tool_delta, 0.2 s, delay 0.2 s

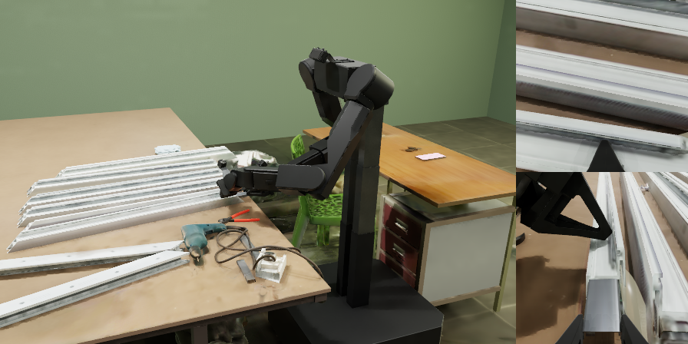R -41 785 1916, -86 20 -48, -49 0 87, 25. L -141 772 1859, -46 67 58, 79 1 62, 0. Camera 820, 0 34 94, 100 0 0

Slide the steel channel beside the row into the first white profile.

R499502498499499500475 L482500504500496498500
